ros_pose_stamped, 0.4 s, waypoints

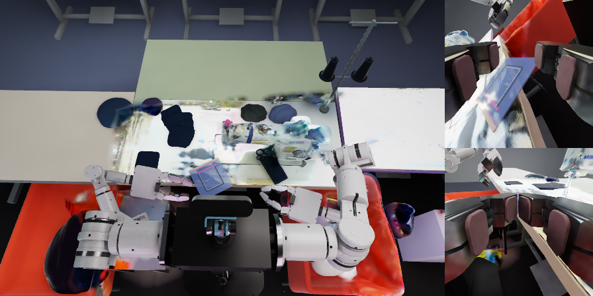R 289 -187 102, 36 92 -17, 93 -36 0, 17. L 298 181 82, -9 -97 -23, -72 22 -66, 66. Camera -129 -10 1393, 46 2 -89, 2 -100 -1
right_pose: {position: {x: 0.2887, y: -0.1870, z: 0.1023}, orientation: {x: -0.631, y: -0.431, z: -0.532, w: 0.364}}
right_gripper: {position: 0.0170}
left_pose: {position: {x: 0.2975, y: 0.1813, z: 0.0818}, orientation: {x: 0.283, y: -0.733, z: 0.555, w: 0.274}}
left_gripper: {position: 0.0655}

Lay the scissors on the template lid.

left_pose: {position: {x: 0.3108, y: 0.1531, z: 0.0801}, orientation: {x: 0.321, y: -0.708, z: 0.558, w: 0.291}}
left_gripper: {position: 0.0650}
